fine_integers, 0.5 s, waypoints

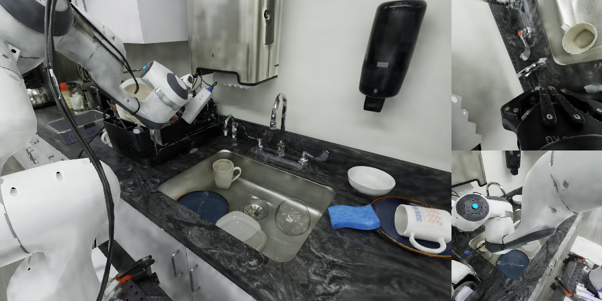R 685 304 160, 74 -11 -67, -61 33 -72, 1. Camera 1 -376 507, 66 59 -46, 66 -75 -2
68497,30350,15995,-13518,20118,-7302,54

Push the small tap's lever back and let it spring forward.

75519,32684,13165,-13002,18275,-8663,0
